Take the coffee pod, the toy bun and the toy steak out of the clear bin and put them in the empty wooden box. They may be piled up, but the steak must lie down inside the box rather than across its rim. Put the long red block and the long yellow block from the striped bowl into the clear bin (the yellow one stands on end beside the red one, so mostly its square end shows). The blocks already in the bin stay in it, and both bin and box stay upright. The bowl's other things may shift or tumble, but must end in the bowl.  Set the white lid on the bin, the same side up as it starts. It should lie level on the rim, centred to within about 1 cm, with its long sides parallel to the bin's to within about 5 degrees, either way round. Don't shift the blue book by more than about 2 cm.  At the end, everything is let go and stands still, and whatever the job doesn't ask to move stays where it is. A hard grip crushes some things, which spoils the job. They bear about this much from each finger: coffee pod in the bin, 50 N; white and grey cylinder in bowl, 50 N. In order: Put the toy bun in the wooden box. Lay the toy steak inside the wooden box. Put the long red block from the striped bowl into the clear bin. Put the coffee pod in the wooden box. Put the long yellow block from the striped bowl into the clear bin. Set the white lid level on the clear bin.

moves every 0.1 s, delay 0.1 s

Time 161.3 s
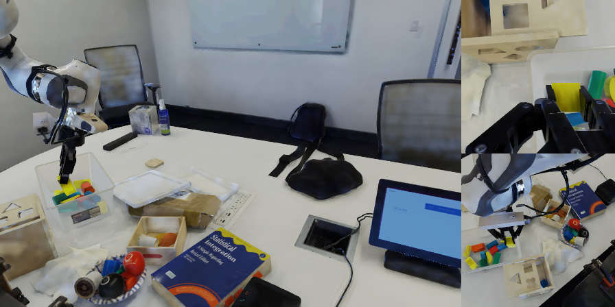C526 R367620450465591477448502585029e380483372

R481567526496493508490
R486551517497495505490
R489536512498497504490
R490520509499498503490
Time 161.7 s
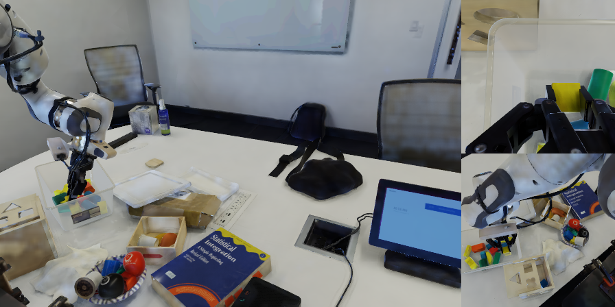C526 R364642455461588472443501582029e382506382

R490510507
R490500506
R489500503
R489500501499499501515
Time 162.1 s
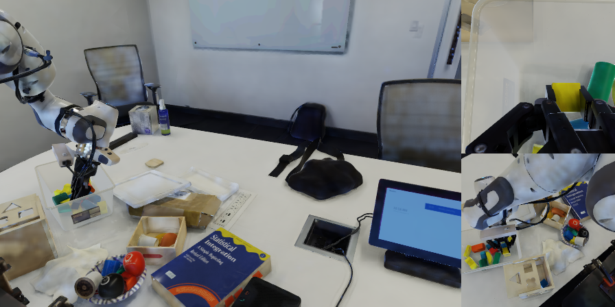C526 R364647457460587471442500582029e382512384

R489500500499499500515
R489500500499499500515
R490499500499499500508
R491496501
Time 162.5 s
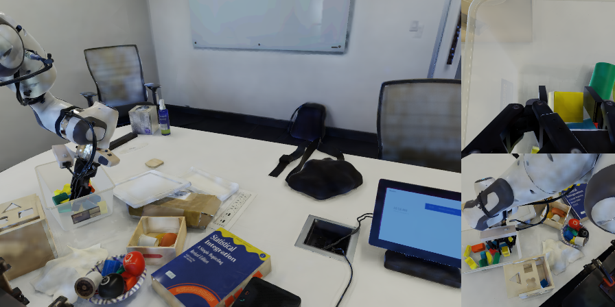C526 R364648457459587471442500582045e382513384

R494494501
R497494500
R500495499
R502496497
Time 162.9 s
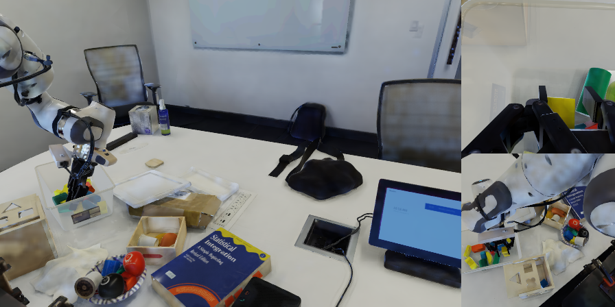C526 R361648458460587471441499581045e381514384

R502497497
R503497498
R503498498
R502498499
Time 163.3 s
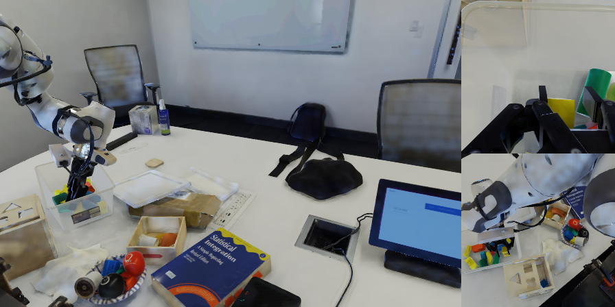C526 R361647458460587470442500581045e381514384

R501498499
R500498499
hold
hold
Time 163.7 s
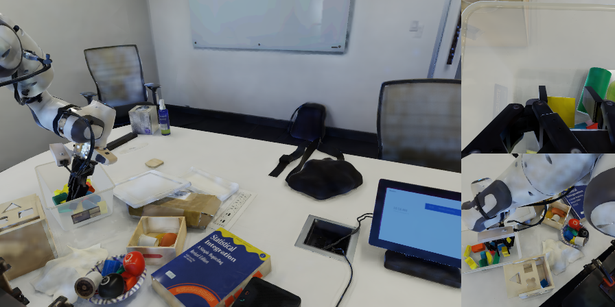C526 R361647458460587470442501581045e381514384

R500500498
R500501498
R500501498
hold
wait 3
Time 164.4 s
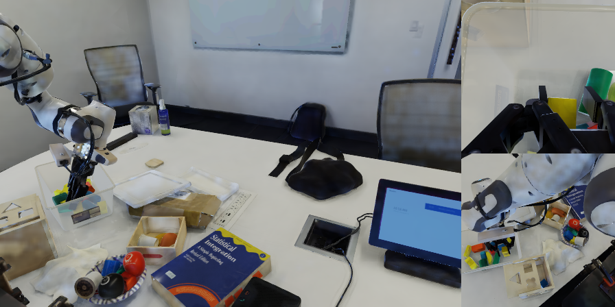C526 R361647457460586470442501581045e381513384

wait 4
R503489502
R505477504
R516461506501499498500
R526450505501499495500
R545447503501498490500
R559449500501497485500
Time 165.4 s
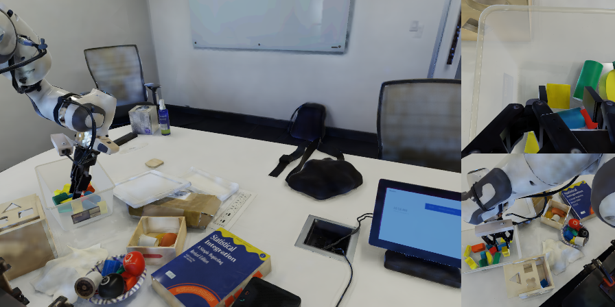C526 R365639460462588471441501581045e382508383

R569456498502497481500
R573462496502496479500
R574467496502496477500
R574471498503496476500
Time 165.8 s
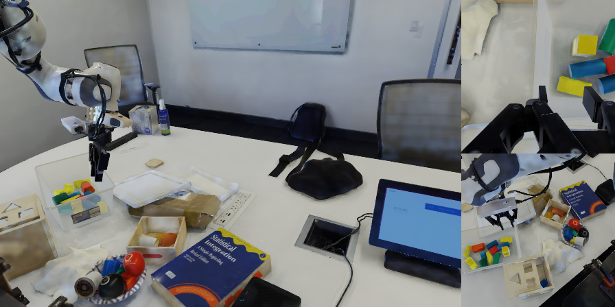C526 R390623461483595473439511578045e382496379

R574475501504496477500
R574477502505496478500
R570481503504496482500
R566485503504497485500
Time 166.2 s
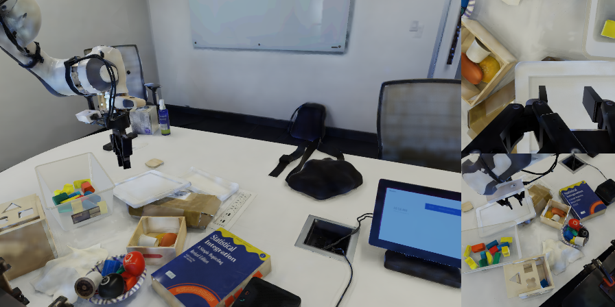C526 R414614461507597476440524577045e381490376

R553495502503497490500
R542504502502498494500
R524515501501498498500
R513523502501497500500
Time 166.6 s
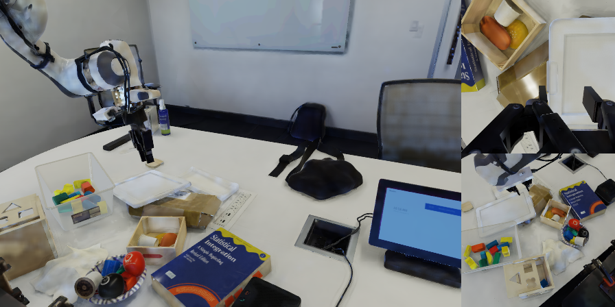C526 R431610460518596478443529577045e382489376

R506522504501496500500
R502518506501496500500
R500513508501496500500
R499509509501496501500
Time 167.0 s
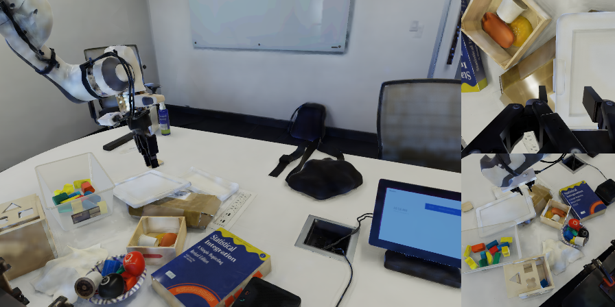C526 R434613458519596478444529577045e383490376

R499508509501496501500
R499508509501496501500
R499508508
R499507507
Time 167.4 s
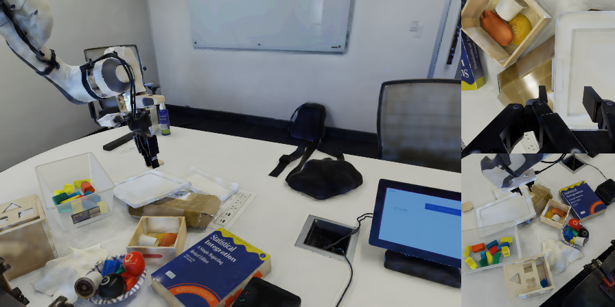C526 R434614459519596479442529576045e383490376

R500505506
R501502504
R502500503
R501499501
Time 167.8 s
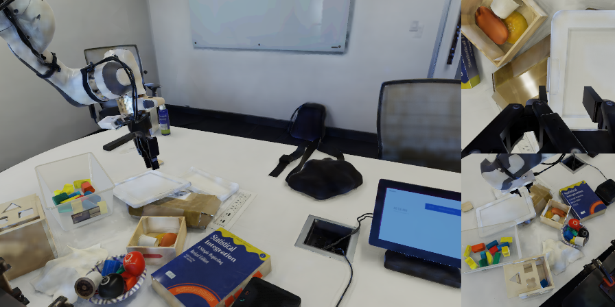C526 R434616461519596479441528575045e383492377

hold
R499499499
R498499498
R499499498
R499499498
R499499498
R499499498
R499499498
R499499498
R499499498
R499499498
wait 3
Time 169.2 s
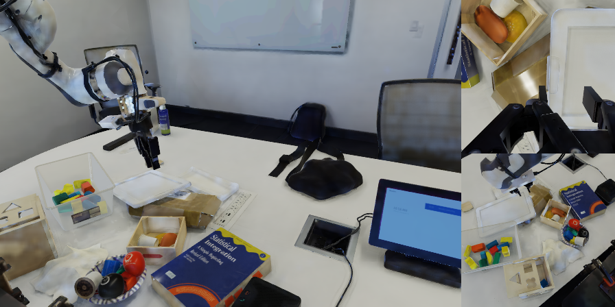C526 R434616461519596479440528575045e384493377

R505509501500500501500
R510518504501499503500
R512530501501499503500
R513540500501499503500
R511544501
R508542503503499501500
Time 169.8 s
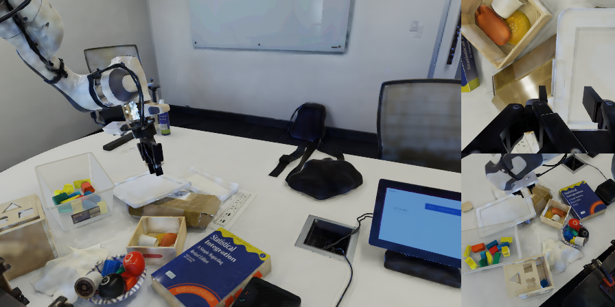C526 R436620459517596478440528575045e386495378

R506537505503499501500
R504525507503499501500
R504520508503500502500
R504517508503500502500
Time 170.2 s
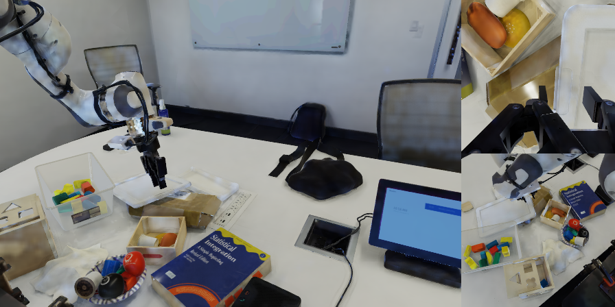C526 R438631457518596477439529574045e387501380

R504516508504500502500
R504517508504500502500
R503517507503500502500
R503517507503500502500
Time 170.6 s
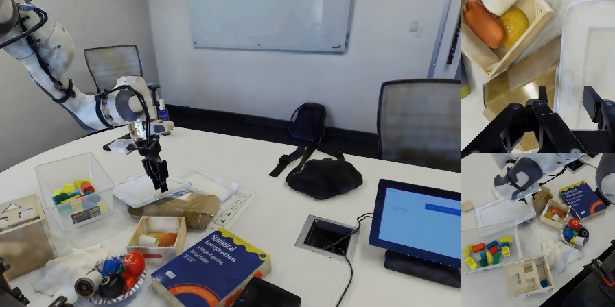C526 R439634456518596477439529574045e388503381

R503517507503500502500
R503515507504500502500
R502512508504500502500
R502509508503500502500
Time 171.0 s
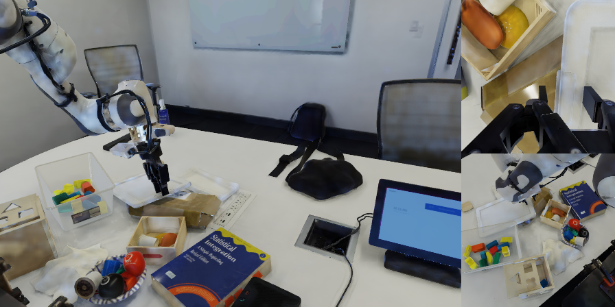C526 R439636456518596477439529574045e388504381

R501507508503500502500
R501507508503500502500
R501507507503500502500
R501507506503500502500
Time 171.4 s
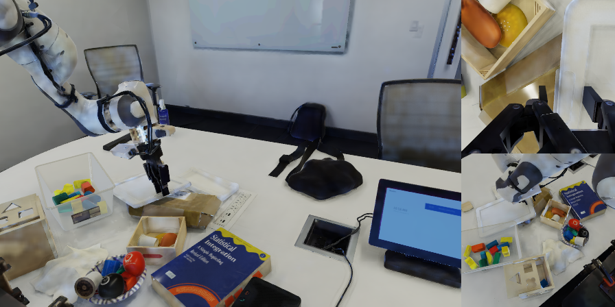C526 R439637456518596478439528574045e389505381

R501505504502500501460
R500503503501500501460
R499501502500500500460
R499500501500500500469
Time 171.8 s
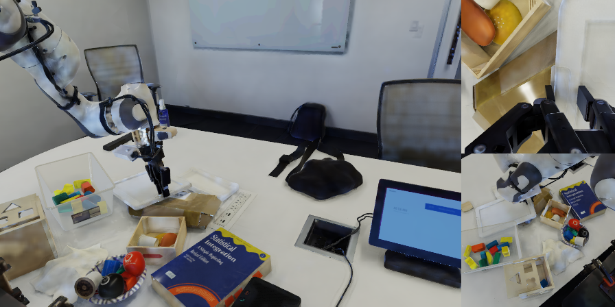C526 R440639458517597480439526575031e389506381

R500499500500500500475
R500499499500500500475
R500499499500500500475
hold
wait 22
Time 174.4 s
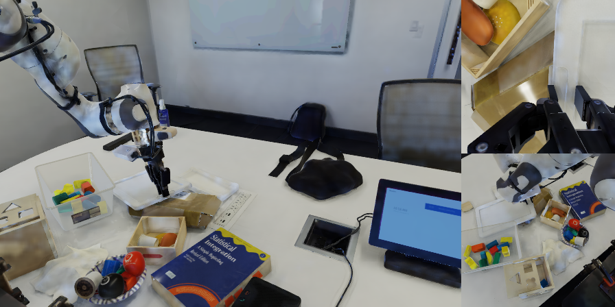C526 R440639458516597480439525575026e389507381

hold
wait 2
R501490502502501502490
R502482503503502504490
R504473504507503508490
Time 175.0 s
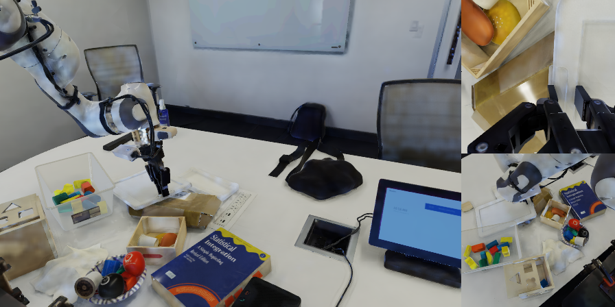C526 R440638458516597481439525575026e390505381

R504467504509504511490
R502465503511504513490
R499464503511505513490
R490461501508503511490
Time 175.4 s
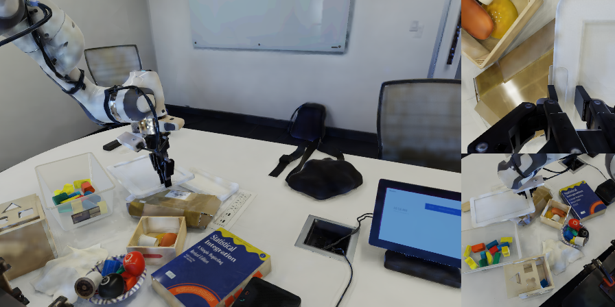C526 R442629460506599489440513579026e394498378

R482459499506502508490
R463464495503501505490
R447470490501501503490
R435483486
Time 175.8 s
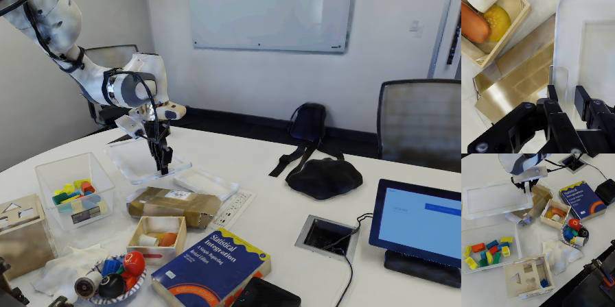C526 R439618460499600495441503581026e395489373

R430492483
R431500481
R434505481
R437507482
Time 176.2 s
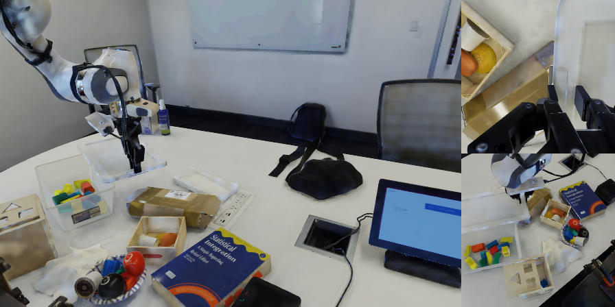C526 R419616456498600495440503580026e387480369

R438508483
R439509485
R439509486
R443510489
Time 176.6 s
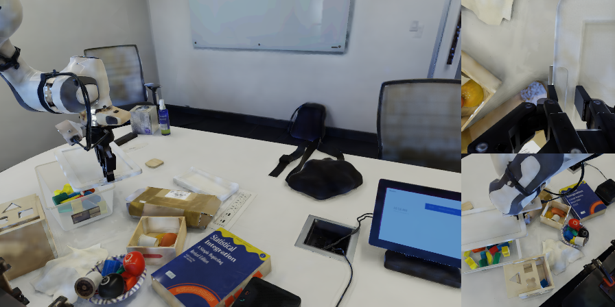C526 R402619452498600494440503580026e380477368

R446510491501503500490
R458509494501503500490
R468507497501503500490
R482503500501503500490
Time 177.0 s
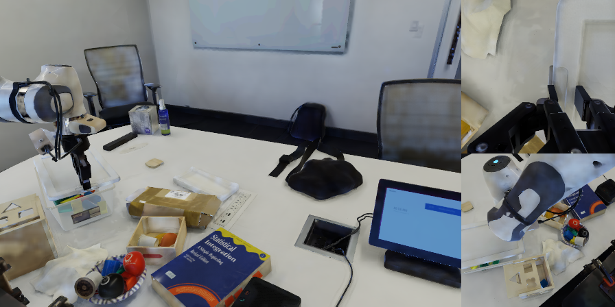C526 R383623447498600495439503579026e374476367

R492500503501503500490
R497499505501503500490
R499498505501503500490
R499498505501503500490
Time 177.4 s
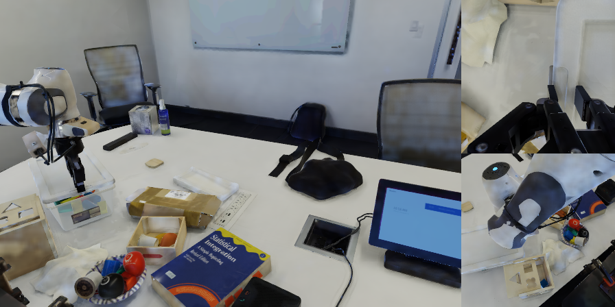C526 R381624446498600495439503580026e372476367

R499498505
R498499504
R499500503
R499501502
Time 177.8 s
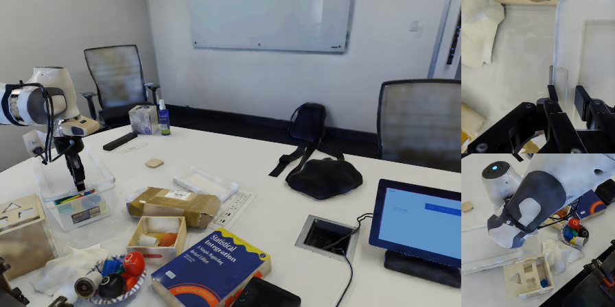C526 R380623447498600496441502581026e372475367

R500501502
R500501502
R500501502
R501501502
R501501501
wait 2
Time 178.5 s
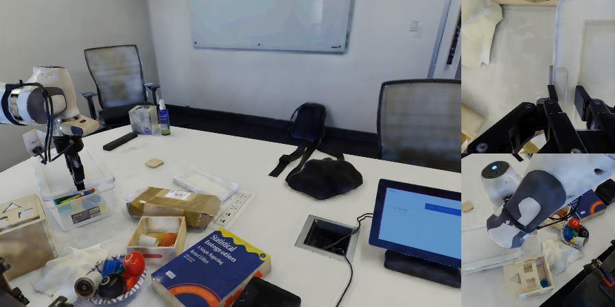C526 R380623447498600496442502581026e372476367

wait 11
R500505500
R500509499501500499490
R500512499
R500510500
R499510501
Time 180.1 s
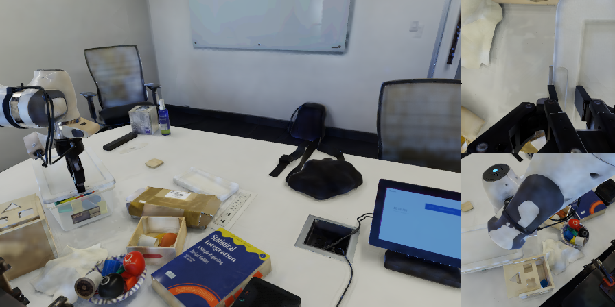C526 R380625447498600496442503581026e372477368

R499509502
R499507502
R500508503
R500508502
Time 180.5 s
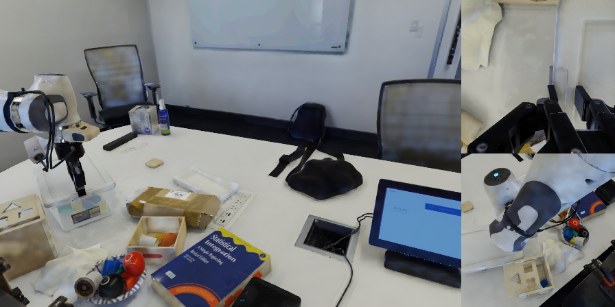C526 R380628447499600495441503581026e372478369

R500507503
R499505502
R499503502
R499503502
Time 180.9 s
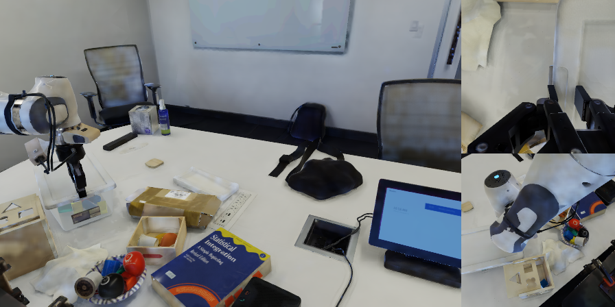C526 R380629447499600496441503581026e372479370

R499503501
R499503501
R499502501
hold
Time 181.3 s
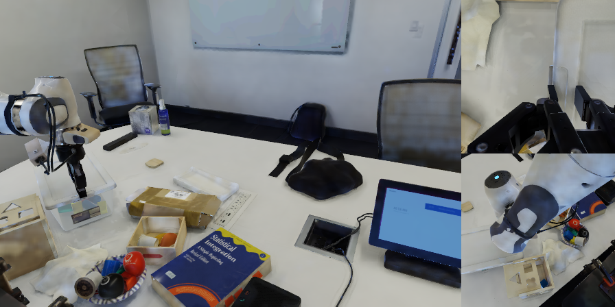C526 R380630447499600496441502581026e372479370

hold
hold
R500501500501501500514
R500501499501501500512
R500501499501501500512
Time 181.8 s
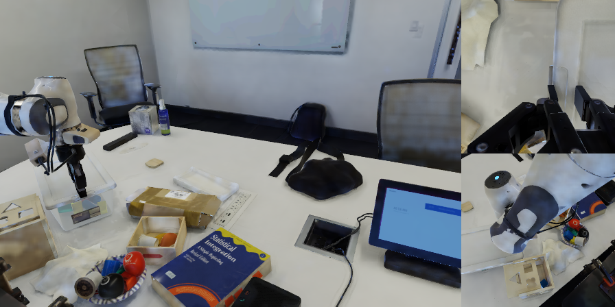C526 R380630447499600497441502581026e372480370

R500501497
R500499497
R500499496
R500499496
R500499496
R500499496
R500499496
R500499496
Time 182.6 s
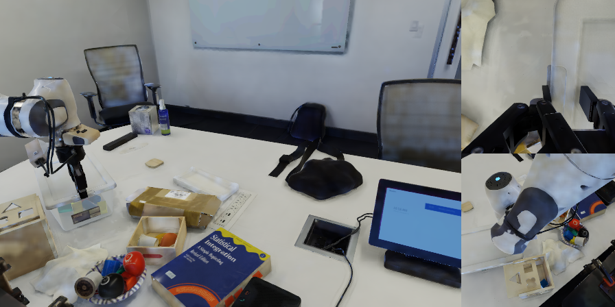C526 R380630448499600498442501581038e372480370

R500493496
R500487497
R500474498
R500462500
